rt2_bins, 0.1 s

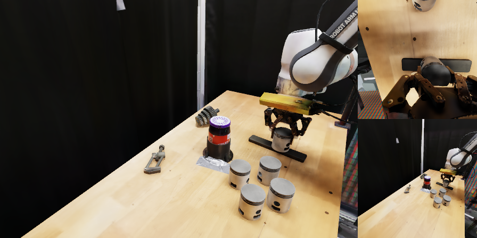R 501 -82 54, -4 1 -100, 99 -10 -5, 58. Camera 412 612 475, 53 -69 -48, -80 -60 -3

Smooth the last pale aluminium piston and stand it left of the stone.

0 131 128 127 128 127 128 205
